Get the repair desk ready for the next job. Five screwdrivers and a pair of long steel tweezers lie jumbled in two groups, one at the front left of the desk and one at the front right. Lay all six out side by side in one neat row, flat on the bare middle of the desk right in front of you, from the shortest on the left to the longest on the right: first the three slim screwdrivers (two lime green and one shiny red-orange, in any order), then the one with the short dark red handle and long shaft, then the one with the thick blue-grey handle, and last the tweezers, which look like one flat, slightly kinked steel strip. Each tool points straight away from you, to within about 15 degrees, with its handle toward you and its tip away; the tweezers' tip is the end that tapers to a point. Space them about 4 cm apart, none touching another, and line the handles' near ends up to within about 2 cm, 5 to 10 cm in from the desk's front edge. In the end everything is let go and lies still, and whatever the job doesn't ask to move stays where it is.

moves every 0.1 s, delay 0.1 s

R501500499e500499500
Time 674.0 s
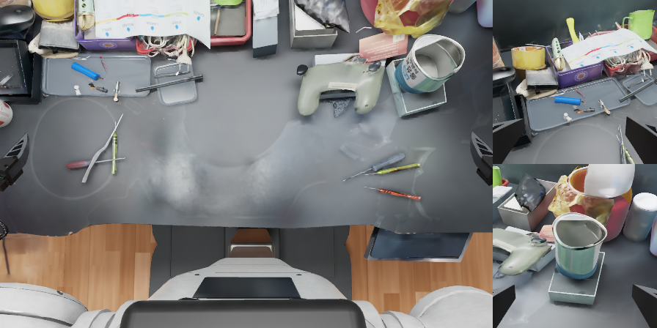C584 R603659281472557578594498535089e597591162 L394658285528558577593502464090e428643182

R503500497498500498500e501495500
R507500494497499495500e502489500
R510500491495498493500e503484501
R512500489494497491500e504479502
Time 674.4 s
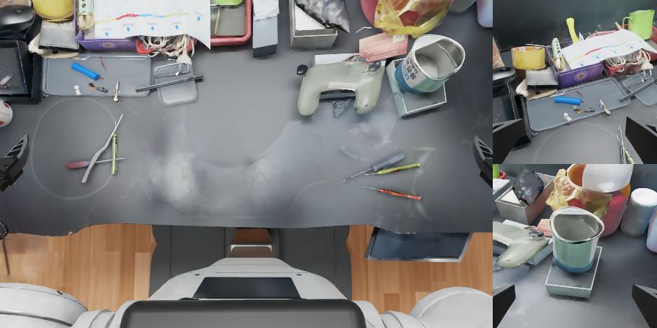C584 R605659279474560576593495536089e597588162 L394658285528558577593502464090e428643182

R513499488492496490500e505474504
R514498487491495488500e506470506
R515498486490494486500e506467509
R514498487489493486500e506464512
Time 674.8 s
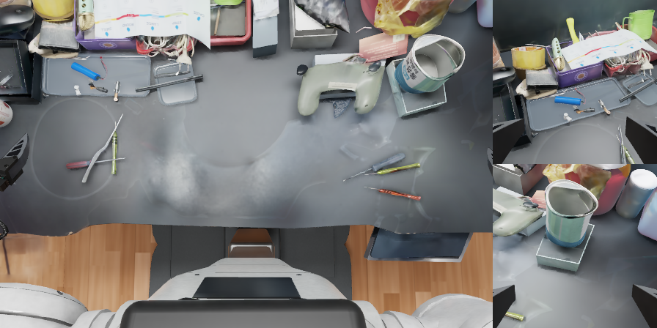C584 R611658274480572567590486542089e599578164 L394658285528558577593502464090e428643182

R513497488488492485500e507463516
R511496491488490484500e507462520
R508496493487488485500e507463524
R504498495487487485500e507464529
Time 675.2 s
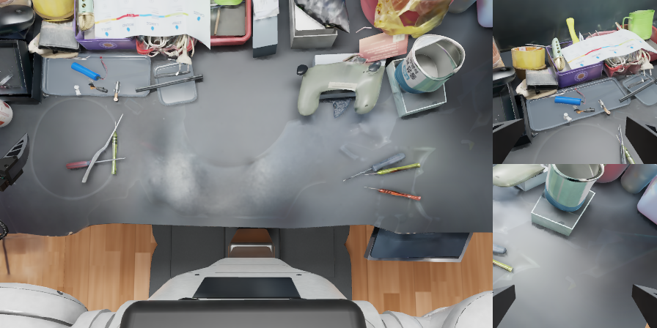C584 R616657269490585552580475555089e601563170 L394658285528558577593502464090e428643182

R500500498487485485500e507466532
R496503500487484486500e507469536
R492505503488483488500e507473539
R487508503488482489500e506477541
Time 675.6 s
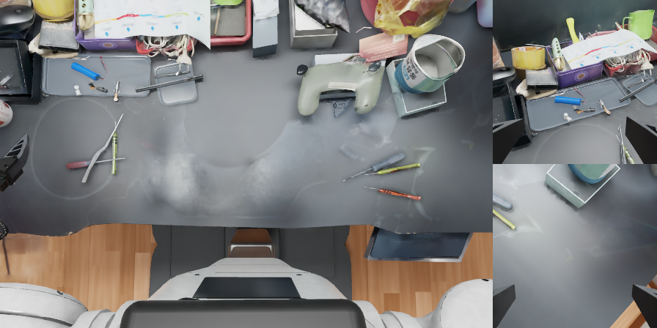C584 R617658268500594535561472574089e604550184 L394658285528558577593502464090e428643182

R483511504488482490500e506482543
R479514504489482492500e506486544
R475516504490481494500e505491544
R472518502490481496500e505495543
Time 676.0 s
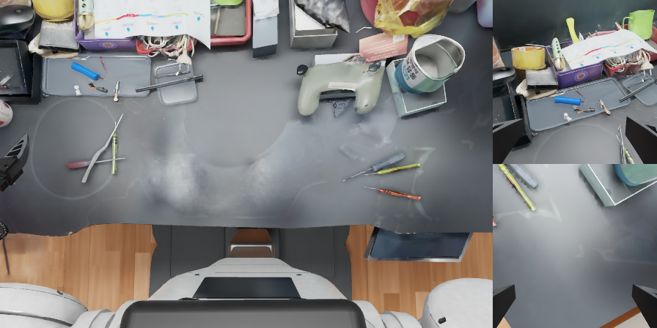C584 R611662269507598521537479590089e606543200 L394658285528558577593502464090e428643182

R469520500491482497500e505500541
R468521498492483498500e505504539
R466521497493484500500e504507536
R466521495494486501500e504509534
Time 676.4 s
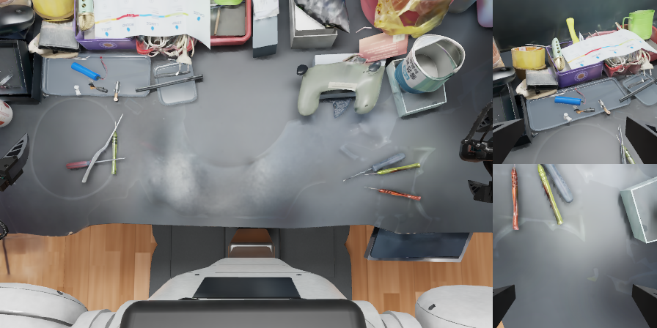C584 R599670269507599510513489599089e608543216 L394658285528558577593502464090e428643182

R467520494495487502500e503511530
R468518492495488503500e503512526
R471515492496489503500e503512523
R473513492496491502500e502512519
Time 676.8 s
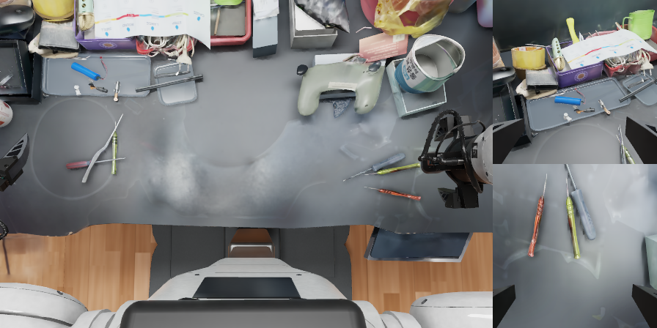C584 R587677266504600504495496600089e609547228 L394658285528558577593502464090e428643182

R477511493497493502500e502511516
R481509494498494503500e502509512
R486506495499496502500e501506508
R491504497e501504505
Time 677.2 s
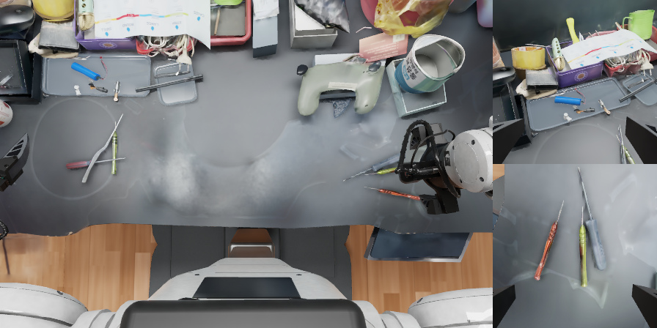C584 R579681264501600501486500599089e609550234 L394658285528558577593502464090e428643182

R495502499e501503502
hold
hold
hold
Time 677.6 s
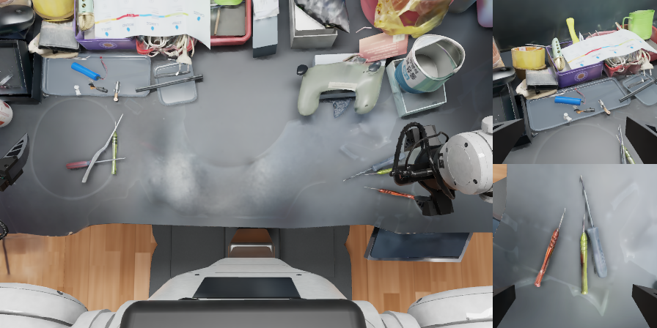C584 R577682263500600500485500599089e610551235 L394658285528558577593503464090e428643182

hold
L500500501500501501500e498500500
L500498505500502503500e493499501
L500497511500505507500e486497502
L501495517501508510500e479495504
L503494521501511513500e473492506
L505493525501513516500e467489507
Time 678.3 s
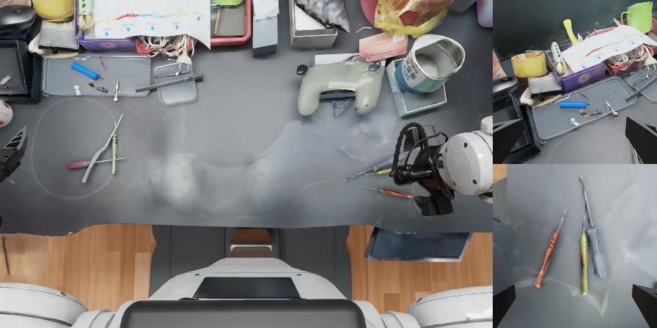C584 R577682263500600500485500599089e610551235 L394656291528560575589513456090e422641183

L507492529501515519500e462485510
L511492531501518521500e458481513
L516492532501520522500e456477516
L520493532502522523500e455473518
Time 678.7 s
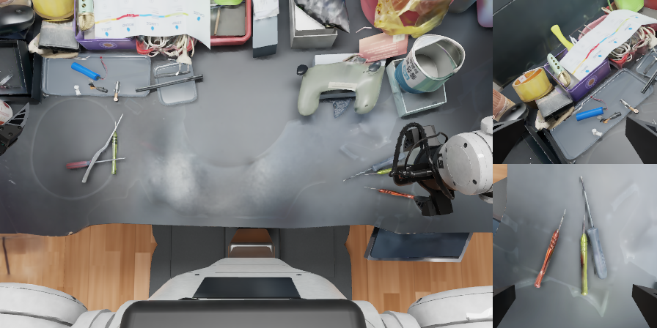C584 R577682263500600500485500599089e610551235 L397653302527566570571536439090e407635187

L525496530502524524500e456468521
L529500527502526524500e457463524
L533504523501527524500e459459528
L534509517500528524500e463454531
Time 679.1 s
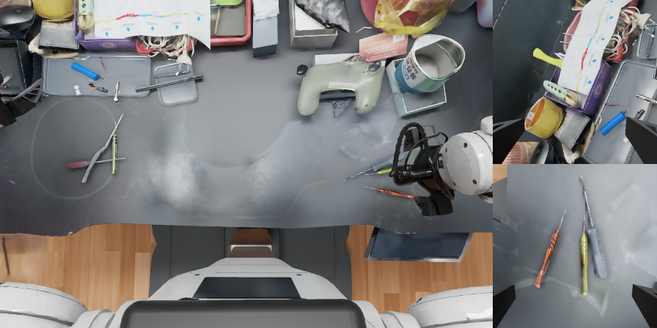C584 R577682263500600500485500599089e610551235 L407651315526572564532556423090e390622196

L536513510500529523500e467451533
L534519503499530522500e473448534
L532525494497530521500e479447536
L526528487495529520500e485446538
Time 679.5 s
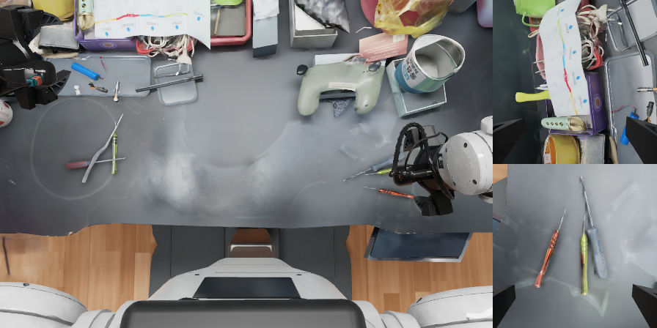C584 R577682263500600500485500599089e610551235 L421657319526580553481559421090e378603209

L520530480494529519500e491446538
L513531475493528518500e497446538
L506532469491526517500e503448537
L498531465490524516500e508450535
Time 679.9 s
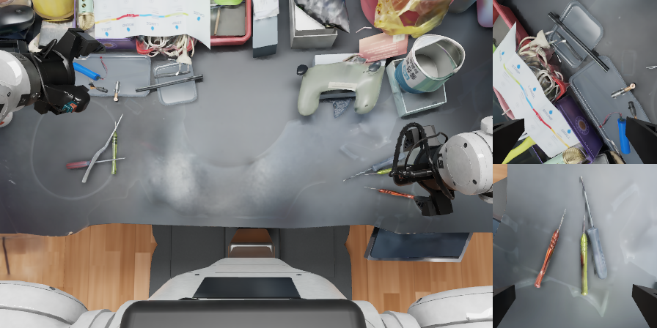C584 R577682263500600500485500599089e610551235 L428668311523590536438542434090e375582223

L489524467490522514500e512453532
L484520467490520513500e515458529
L479517468490517513500e517462527
L478513470490514511500e518467524
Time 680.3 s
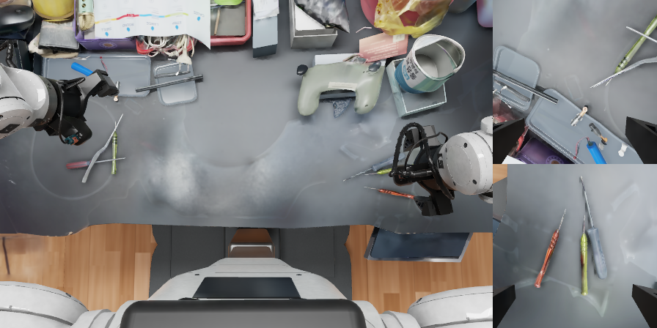C584 R577682263500600500485500599089e610551235 L425678298514598517415520452090e379565235

L478509472491512509500e518472520
L478506475492510508500e516477516
L481503481493508507500e514482513
L486501487495505505500e511487510
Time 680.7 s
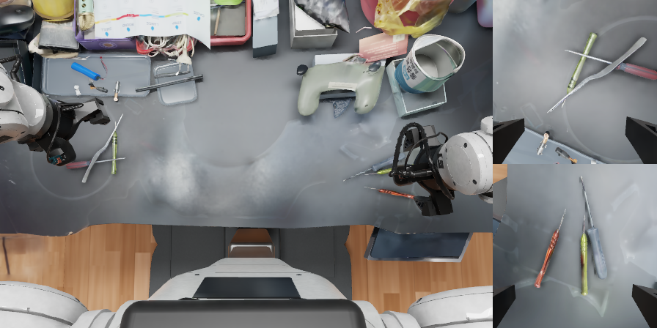C584 R577682263500600500485500599089e610551235 L417682287504600504407505464090e385554243

L491501492497503503500e507493506
L495501496e503497502
L498501498
L499501499
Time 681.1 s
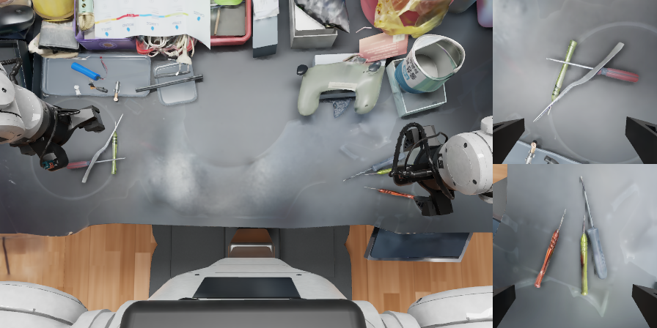C584 R577682263500600500485500599089e610551235 L414682285500600500405500468090e388551245

hold
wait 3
L499505498499507500460
L498511496499515500460
L497522492498529500460
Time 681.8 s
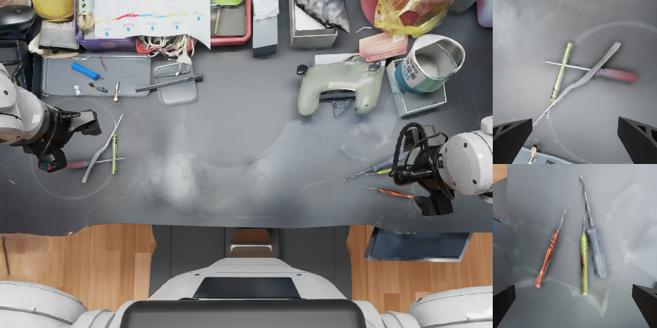C584 R577682263500600500485500599089e610551235 L414683284500600500403500475068e388552246

L496531489496540500468
L495536486495543501480
L494536485495543502492
L496528486495532502500
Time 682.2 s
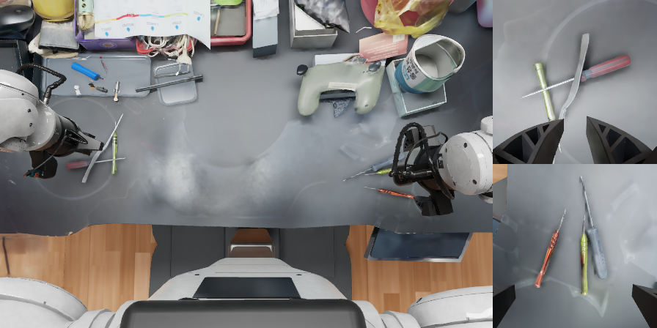C584 R577682263500600500485500599089e610551235 L412695281498600497405499531028e389558254

L497520489496521501500
L499510495498510500500
L499503498500503500500
hold
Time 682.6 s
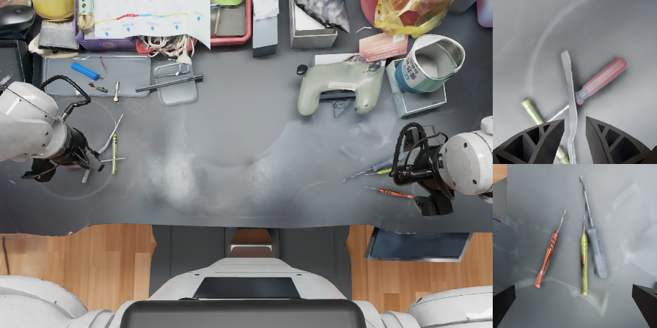C584 R577682263500600500485500599089e610551235 L411701278496600493416500555027e393562260

hold
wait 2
L501506500
L501513500
L501516499
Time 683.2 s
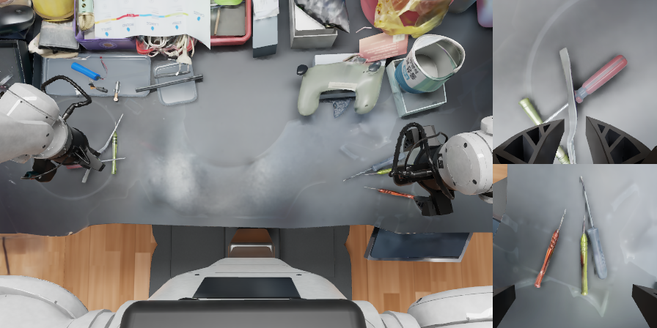C584 R577682263500600500485500599089e610551235 L411703278496600494417500555027e393563261

L500516498
L501513499
L500511499
L501508500
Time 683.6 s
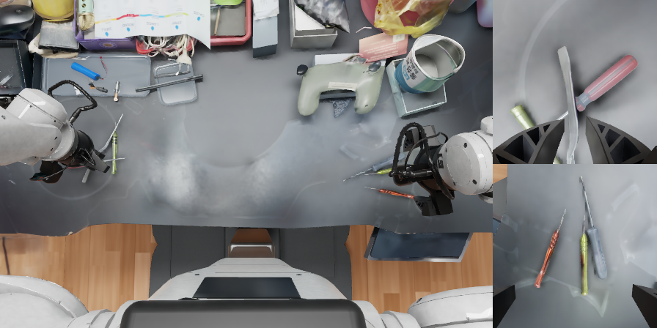C584 R577682263500600500485500599089e610551235 L411708278496600494417500555027e393567263

L500505499
L501503500
hold
hold
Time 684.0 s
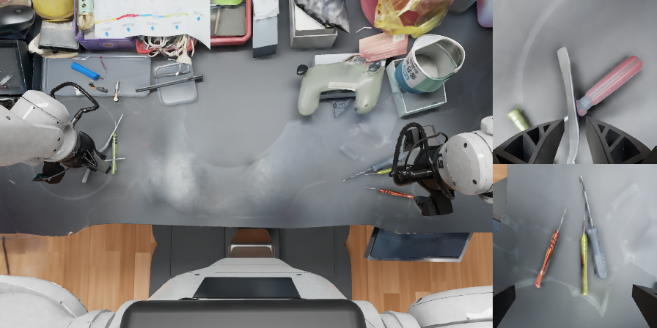C584 R577682263500600500485500599089e610551235 L411710278496600494417500555027e394568264

hold
hold
R500500500500500500460 L501500501500499500473
R501500500500500500460 L501500501500499500473
R501502499500501500460 L499501501500500500485
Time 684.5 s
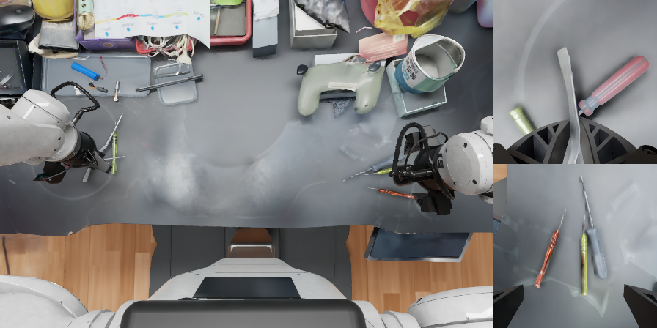C584 R577682263500600500485500599067e610552235 L412710278496600493416500555015e394568264

R501503499500501500468 L500501501500500500487
R501505498500502500480 L500493501500500500487
R502507498500503500492 L500486501500500500487
R502509496500505500500 L501478502
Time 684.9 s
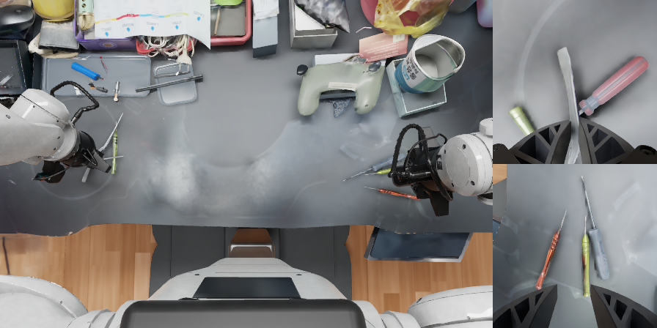C584 R577683263500600500487500599026e610553235 L411708278496600493416500555013e394567263

R502510496500506500500 L502474502
R502511495499506500500 L510473502501499500490
R502511495499506500500 L518475501501497500490
R502511496500506500500 L534482499501496499490
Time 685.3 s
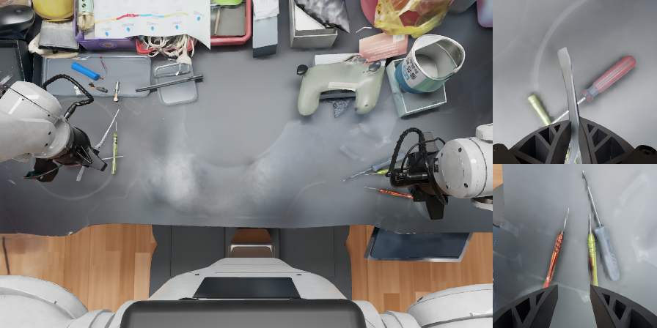C584 R578687261500600500494500600025e612557234 L414699278495600493416500554013e393561260

R502511496500506500500 L547488498501495499490
R502512495500506501500 L562494495501494498490
R502512495500506501500 L569499491501494498490
R502512494500506500500 L573500488500494499490
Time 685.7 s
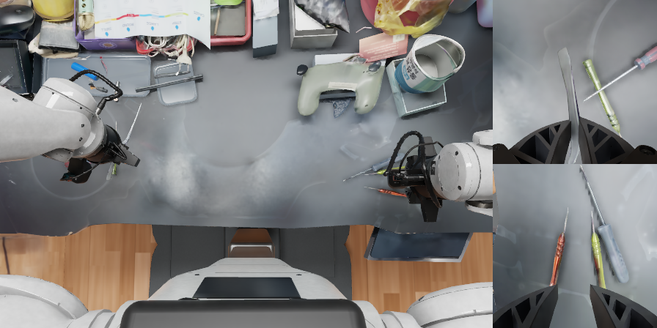C584 R579692259500600500502500600025e615562233 L433695278497600496411499545013e398560265

R502511495500506500500 L573501487499494499490
R502511495500506500500 L574501487500494498490
R502511496500506500500 L573501487500493499490
R501512495500506500500 L573501487500494499490e561513529
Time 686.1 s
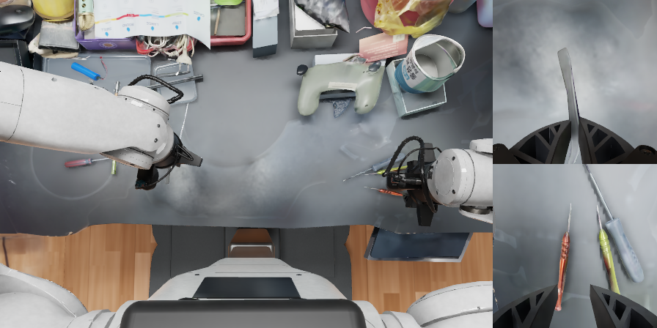C584 R579696257500600500510500600025e617567231 L461695275498600497406499533013e413566278

R502512496500506500500 L574502489500494499490e567510524
R502511495500506500500 L573501490501494499490
R502510496500506500500 L573501490501494499490
R502509496500505500500 L569509488500494499490e567513505
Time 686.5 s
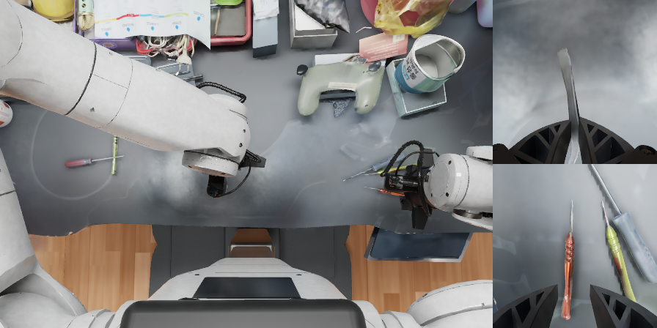C584 R580700255500600500518500598025e618573228 L490695273499600499402499522013e436572287

R502508497500505500500 L567516489501494499490e570513499
R501506498500503500500 L552522493502497500490
R501505499500502500500 L540525492500497500490
R502503500 L522519494e532508493
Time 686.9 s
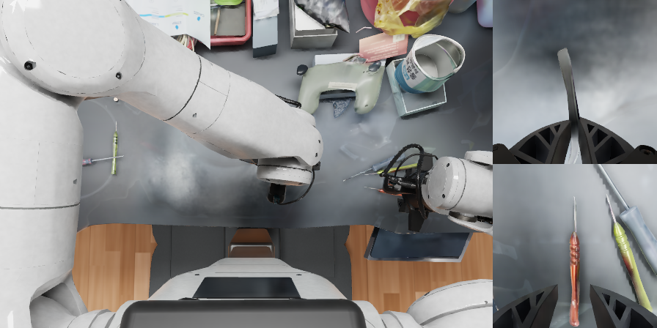C584 R580703254500600500523500597025e619576226 L513701270500600501401500514013e459579287

L512512495e527495493
L502504502
L500501503
hold
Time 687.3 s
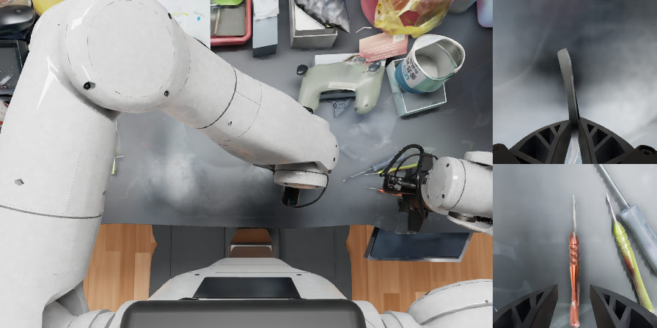C584 R580704254500600500523500597025e619578226 L518706269500600500401500513013e467581285

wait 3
R501507500 L500507500
R501513500 L500514500
R500516500 L499516498
R499515501 L499515498e515501495
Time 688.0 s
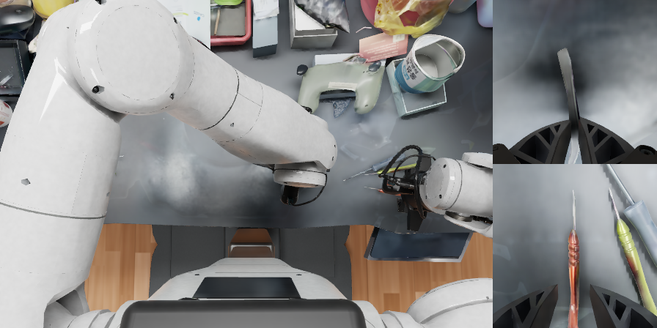C584 R581707254501600500522500598025e620583222 L518709269500600500401500512013e469582285

R499512500e497536462 L500511498e516496494
R496510502501503502500 L499506501
R499506501 L500502501
R499505500
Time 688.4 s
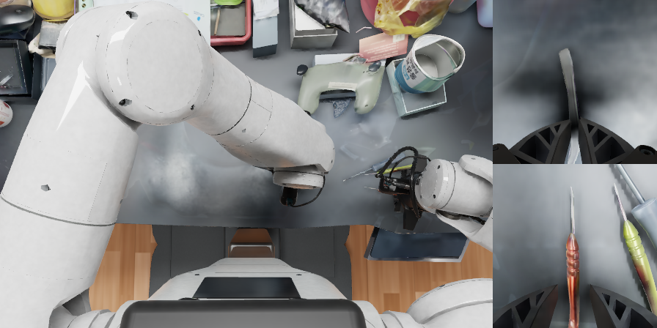C584 R581712254500600500524500597025e620595210 L518712269500600500401500513013e473582283

R499502500
Le504496498
Le504496498
hold
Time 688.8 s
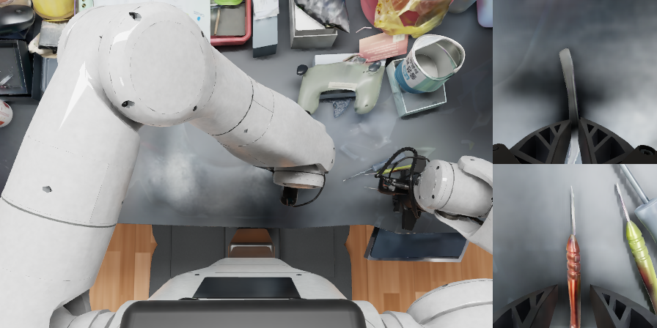C584 R581712254500600500524500597025e619596209 L518712269500600500401500512013e473582283

hold
hold
R500500501500500500474 L499500500500500500515
R500500501500500500474 L499500500500500500515
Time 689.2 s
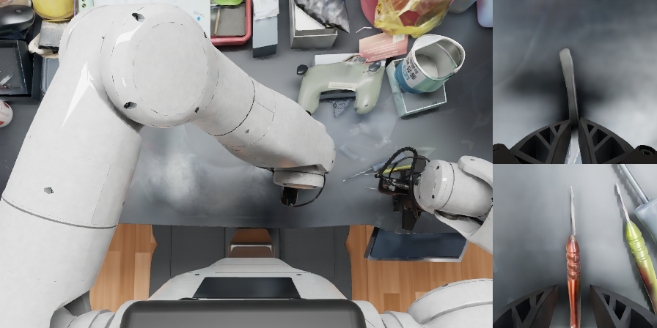C584 R581712254500600500524500597019e619596209 L518712269500600500401500513014e474581283

R500500500500500500487 L499500500500500500512
R500500500500500500491
R500500500500500500491
R500500499500500500491
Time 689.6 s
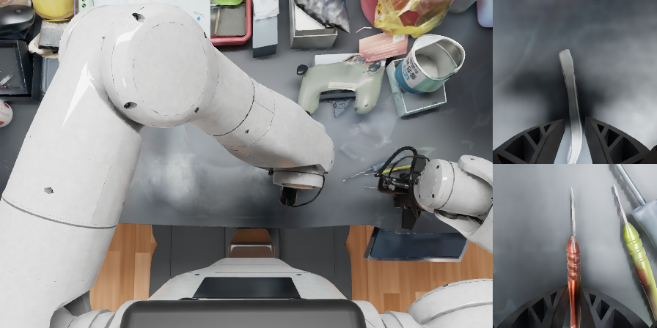C584 R581712254500600500524500597009e619596209 L518713269500600500401500513026e474581283

hold
L500493500
L500486500
R500493500 L501478501
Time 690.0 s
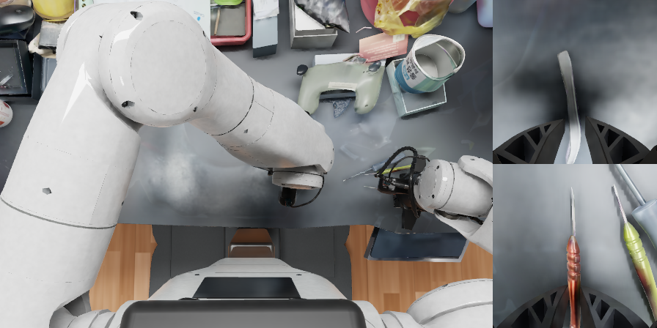C584 R581712254500600500524500597009e619595210 L517711268500600500401500513026e473580283

R500486500 L501474502
R501478502 L495474503501502499500
R500474502 L488475503501504499500
R495473502501500499491e496458530 L472482503500509500500
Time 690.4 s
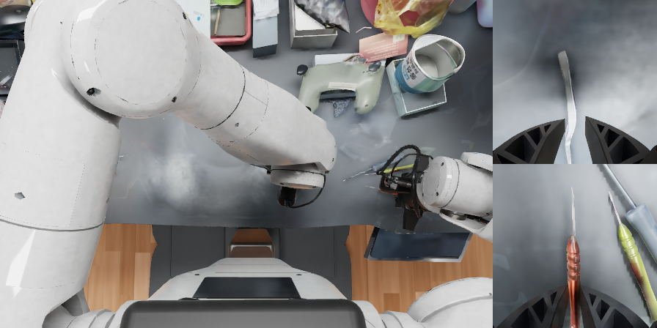C584 R580707254499600500526501597009e620586219 L516702269500600500401500515026e470572283

R490476499500504498491 L461487504500513500500
R468483504500511500491 L444494506501517501500
R456489508500516500491 L435497507501520500500
R439495509504521510491 L428499506500521501500
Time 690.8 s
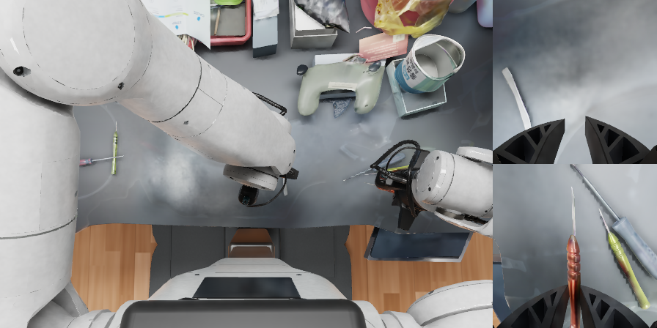C584 R574698254503600499535500594009e620581223 L499698269501600500407501536026e462563284

R454499509504514509491 L455499504500511501500
R485500501500503501491e500499518 L484499502
R498500501e500493521
R501500501499500497491e500492521
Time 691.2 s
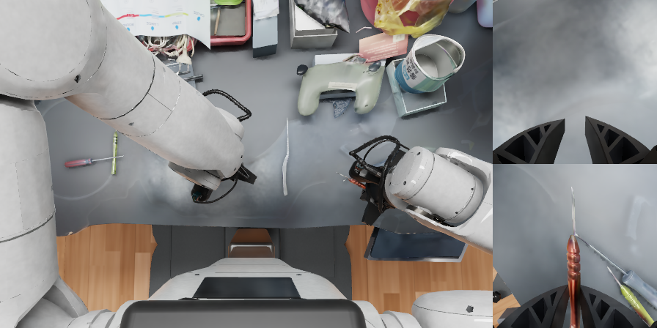C584 R560698256493600503549501587009e620594217 L484698270500600500412500548026e457558283

R502500501498501495491e499489529
R502499501497500493491e497485540
R476499504497510494491e488498564 L472500502500510500500
R453499508498520494491e476510586 L443500504500519500500
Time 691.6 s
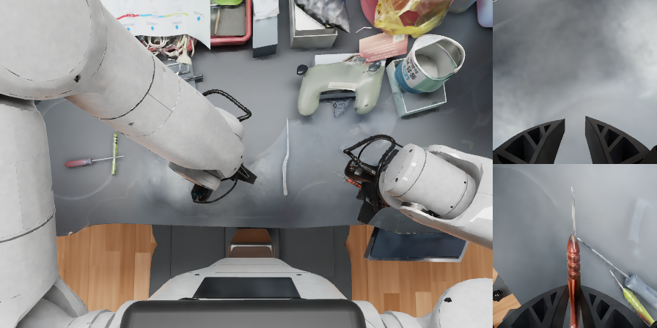C584 R557698257494600501552502586009e619594225 L483698270501600500414501551026e456557283

R438498510498526493491e462520598 L424499505500520502500
R429499510497531492491e448528600 L425499505500520502500
R422499508496534492491e434535597 L425499505500521502500
R416498506496535492491e423539588 L425499505500521501500
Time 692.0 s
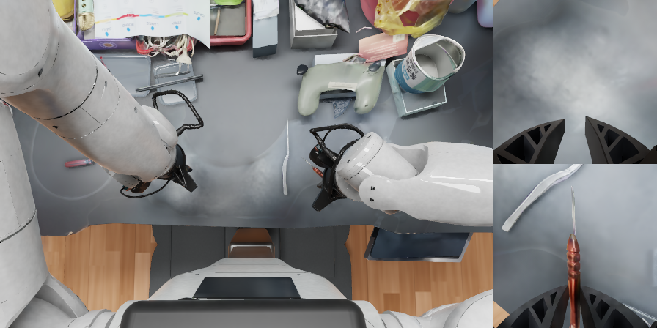C584 R537698261493600502572504569009e609600247 L457698272501600500435501576026e450553282

R412497506496534493491e416540574 L425500504500520501500
R413498504497529497491e418535553 L425501504500520502500
R421499508500523500491 L426501502500521502500
R433505509500522500491 L431505502500519502500e478518507
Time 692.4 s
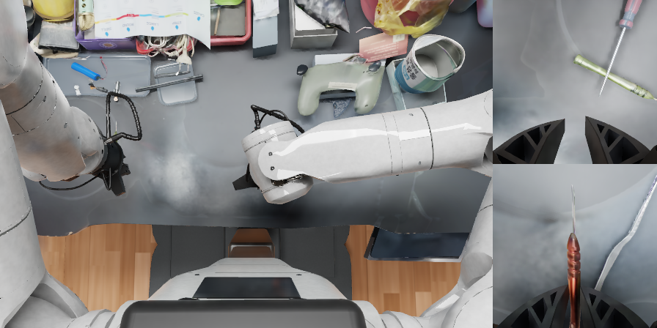C584 R506698264501600500595499530009e581613271 L428697274502600500462500593026e446555283

R434510508500521501491 L435510501500517502500e472522507
R449515506500516501491e450509509 L452514501500512501500
R461517503500512501491e460502507 L463516499499509501500
R480513505501507499491 L480513499499505500500
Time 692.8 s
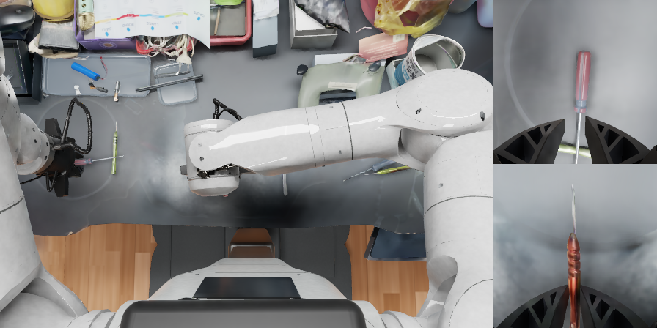C584 R483702266499600500600501503009e561620275 L406701275501600500484500599026e438562285

R490508501500503499491 L487508498500502501500e484506499
R496504499 L496504499e488500498
R498501499e497494504 L500501501
Re498493504 L501500503
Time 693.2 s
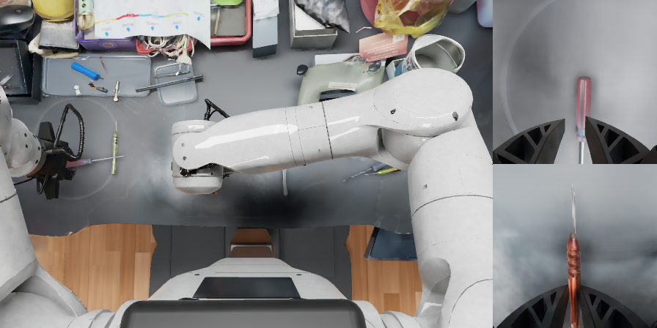C584 R479705267500600500600500498009e555621276 L402704274500600500488500599026e433565285

R500499502
hold
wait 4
R499507500 L500502501
R500514500 L499504503
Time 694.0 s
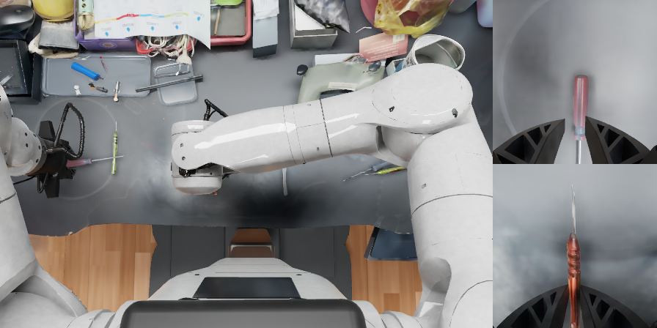C584 R479706267500600500600500498009e554619276 L402704275500600500488500599026e433565285

R501517499 L499506503
R501515499e496499501 L499506501499499500500e488501498
R500510499e495495503 L500510499e484504498
R501506501 L501514500
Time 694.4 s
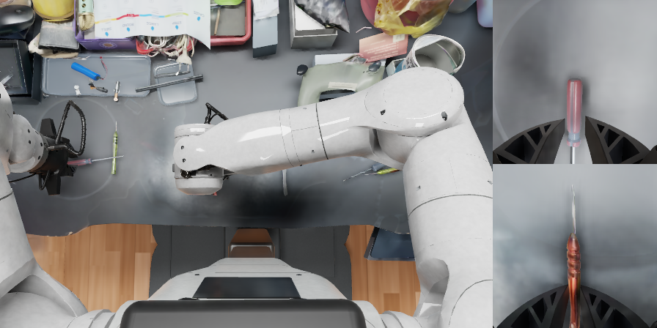C584 R479711267500600500600500498009e553620276 L402706276499600500487500599026e431566285

R501503501 L501516498
L500516496
L500511497e485506497
Re498493504 L500507497e483501496
